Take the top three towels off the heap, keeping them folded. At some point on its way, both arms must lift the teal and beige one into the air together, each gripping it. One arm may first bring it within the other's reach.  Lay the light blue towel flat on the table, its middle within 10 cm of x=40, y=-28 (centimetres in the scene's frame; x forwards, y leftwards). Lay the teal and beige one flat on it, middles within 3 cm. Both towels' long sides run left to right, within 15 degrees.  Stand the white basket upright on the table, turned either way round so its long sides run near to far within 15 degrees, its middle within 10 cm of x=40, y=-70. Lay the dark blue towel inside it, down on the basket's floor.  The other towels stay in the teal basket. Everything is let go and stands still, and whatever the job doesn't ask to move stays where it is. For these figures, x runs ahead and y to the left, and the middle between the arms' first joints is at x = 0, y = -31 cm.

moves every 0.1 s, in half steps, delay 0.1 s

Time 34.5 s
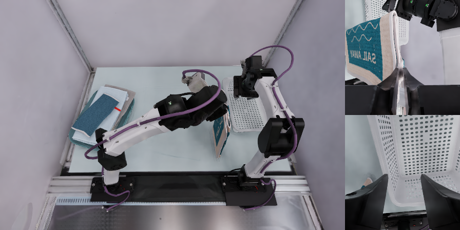C559 R585690387507589546600496492056 L545642344553552567568427503009

R509464508522486509500 L398542508514498527493
R502468506518488504500 L378546506514498532493
R500472503514490502500 L374540514514498532493
R498474501512492499500 L377544521514498532493
R498474501510492500500 L377554524516498533493
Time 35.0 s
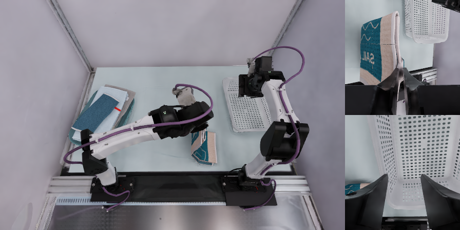C559 R587688388501586552600502495056 L527663342538565566585448502009

R500476500509494498500 L379562523516498533493
R500476500509494498500 L380564522516498533493
R500478500509496498500 L386558522515500529493
R500484500506496498500 L390556524515500526493
R500492500 L393556525516500523493
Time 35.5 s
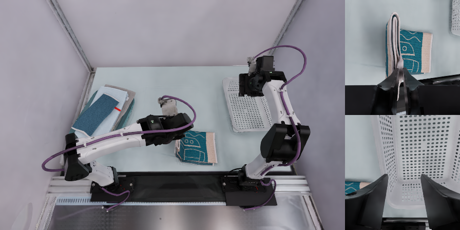C559 R587684388500583555600501498056 L500685342518574565597475501009

L396556525516500523493
R500506500 L397558524516500523493
R500506500 L397562524516500523493
R500506500 L397564524516500523493
R500506500 L396566525516500523493
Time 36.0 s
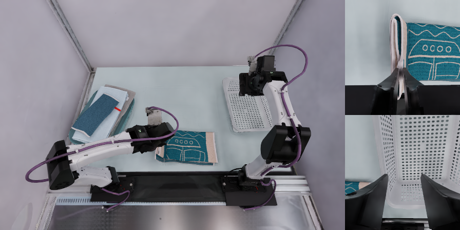C559 R587684388500583556600501499056 L478704341505576565600493501008

R500506500 L404560526516502521493
R500506500 L410556527516502521493
R500504500 L425540527516502518493
R500504500 L438530528515502516493
R500504500 L458512527515502513493
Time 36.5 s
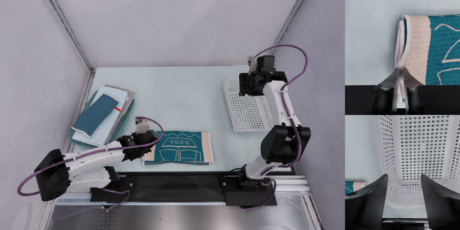C559 R587684388500583556600501499056 L460720341496576565600506500008

R500504500 L470502526516502511493
R500504500 L482490526515500506493
R500504500 L486484524512498506493
R500504500 L489482521512498506493
L489482519511496504493
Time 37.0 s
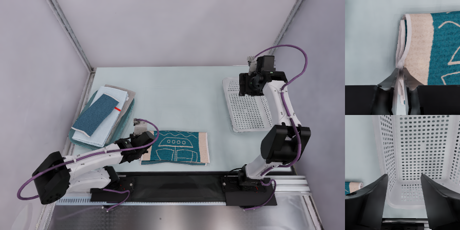C559 R587684388500583555600501499056 L458722342495574567600508498008

L489482519511496504493
L489482519511496504493
L491484517510496503493
L493486513507496502493
L497490510506498501493
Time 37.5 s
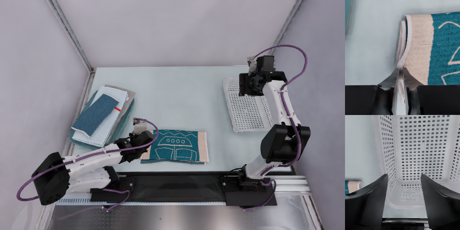C559 R587684388500583555600501499056 L457721344493572569599511499008

L502492506
L504494505
L504496502
L506496501
L506496501
L506498501
L506498501
L506498501
L504498502
L504498502
L504498502
L504498502
L504498502
L504498502
hold
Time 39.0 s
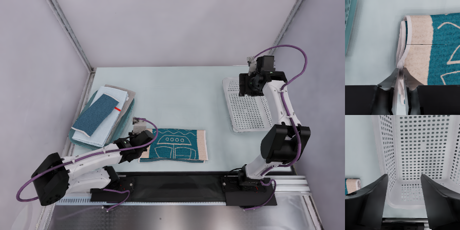C559 R587685388500584555600501499056 L456720344493571570599511499008

hold
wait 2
L500502497500500500521
L500502497500500500521
L500502497500500500518
L498502497
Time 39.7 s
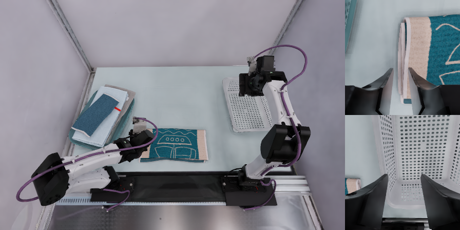C559 R587685388500584555600501499056 L457720345493570571599510499028

L498502497
L498502497
L498502497
L498484497
L498464497
L495426504496502501500
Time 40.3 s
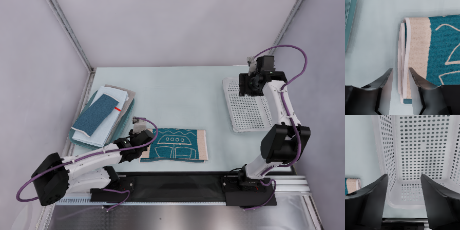C559 R587685388500584555600501499056 L457718345493570571600510500028

L490398507493504500500
L475388527483516501500
L462394539474528502500
L447412549465542504500
L451426548461558502500
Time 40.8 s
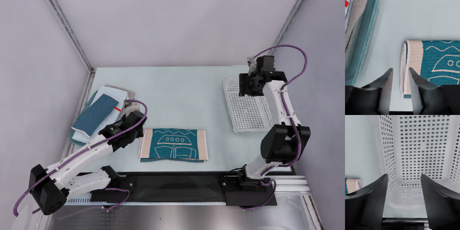C559 R587685388500584555600501499056 L452692356497571571600502502028

L437452539461568502518
L424470529464574500518
L406494512473574498513
L401504503482572496500
L414514496488570494500
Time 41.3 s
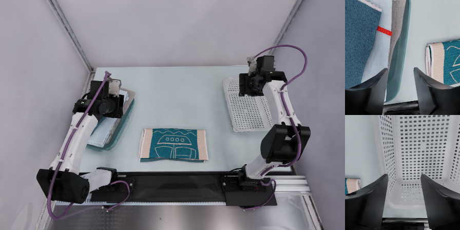C559 R587685388500584555600501499056 L432684366507581559599503483046

L425512497492566493500
L450508501498558491500
L461504502501550492500
L484504499503542490500
L497500500503534490500
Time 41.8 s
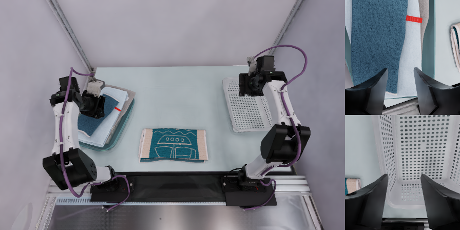C559 R587685388500584555600501499056 L411685367519584550592503460046

L512502499501526489500
L520500497501520489500
L522500499501516489500
L522500499500512487500
L520500500500510487500
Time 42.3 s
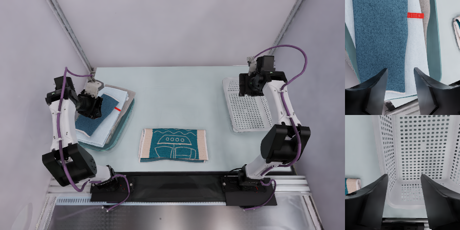C559 R587685388500584555600501499056 L411685367522584549588504453046

L520502500500510487500
L517502499501508489500
L514500499501506492500
L509500498501504494500
L506500498
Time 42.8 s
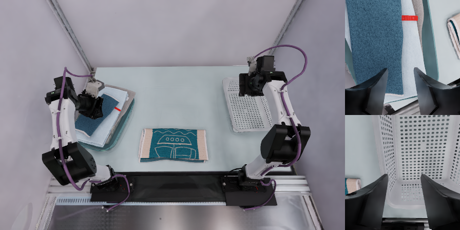C559 R587685388500584555600501499056 L413685367529583548586499450046

hold
hold
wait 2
L497518502502500503500
L496538505504500505500
L498558507505502509500
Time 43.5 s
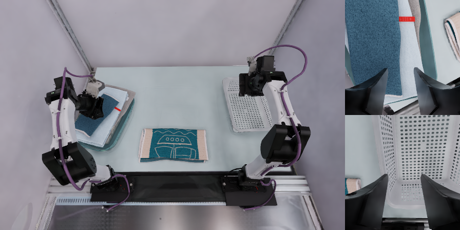C559 R587685388500584555600501499056 L413687367530582548586499449046

L498566507507502512500
L496554511511502514500
L490540513515502516500
L491530515515502516500
L493528513512502516500
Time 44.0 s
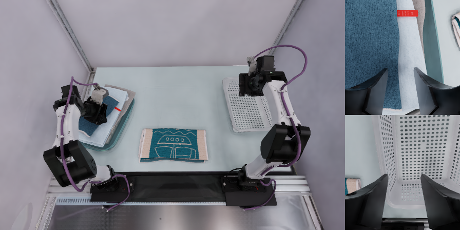C559 R587685388500584555600501499056 L414698366529583548586499449046

L493528510509502515500
L495526506508502514500
L495528506508502514500
L495538504505502514500
L495540504504502512500
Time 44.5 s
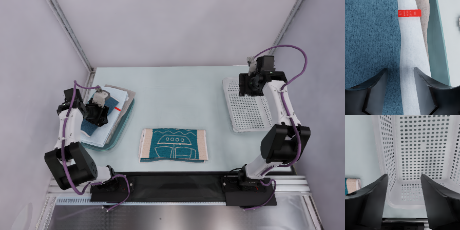C559 R587685388500584555600501499056 L413701367527581552585505448046

L497538502501502512500
L496538501497502510500
L496538498496500508460
L498540494493500508460
L504542489491500505468
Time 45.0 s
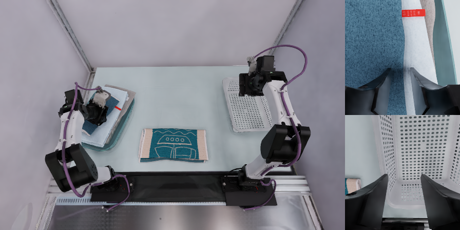C559 R587684388500584555600501499056 L412701370524579557585512448009

L505544481487500503492
L505542481487500503492
L505542481487500503492
L505542481487498503492
L505540481487498503492
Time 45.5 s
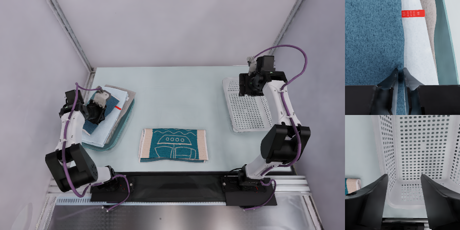C559 R587684388500584555600501499056 L412702370524579557584512448009

L505540481487498503492
L505540481487498503492
L500500500500500500492
hold
hold
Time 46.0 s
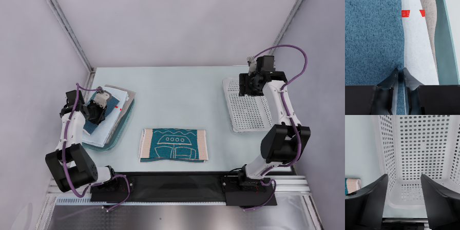C559 R587684388500584555600501499056 L412702370524579557584513448009

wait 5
L501482492492500496492
L502462483484500492492
L500422487485500484492
L501388492489500476492
L512360506494494469492
L531352514496490462492
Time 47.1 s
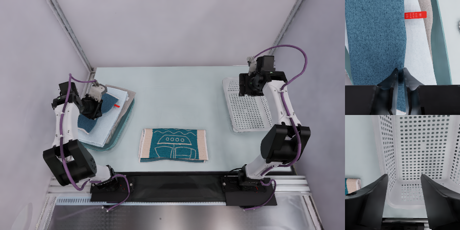C559 R587684388500584555600501499056 L410688372528580553586504449009

L572380528495476461492
L601408539491462459492
L624440553491450462492
L625452570491440469492
L612468586494430476492
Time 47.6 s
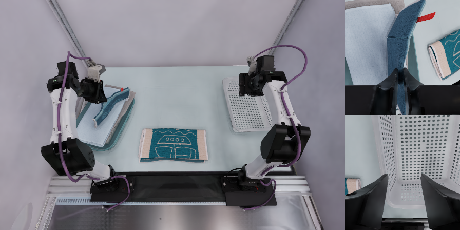C559 R587684388500584555600501499056 L425673378536576554590486459009

L602472603501424482492
L601498609507430490492
L601520611512436493492
L597552607516448498492
L594578602518460504492
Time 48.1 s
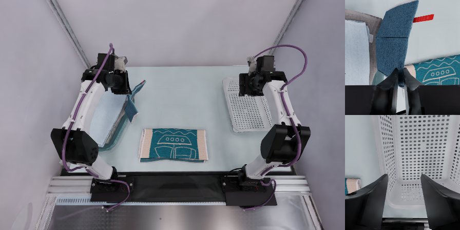C559 R587684388500584555600501499056 L450678392526579555597478487009

L588600591518470507492
L586606585519476511492
L575598574520478513492
L564582567522480516492
L562566558524482514492
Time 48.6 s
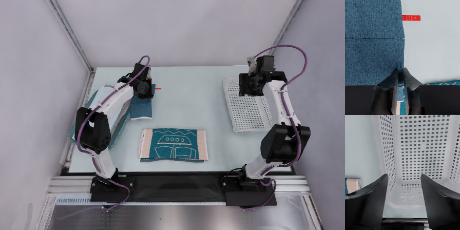C559 R587684388500584555600501499056 L472705402516582556599484495009

L567558547524484514492
L572558538522486516492
L570560532521488517492
L563548532519488515492
L554530537521488511492
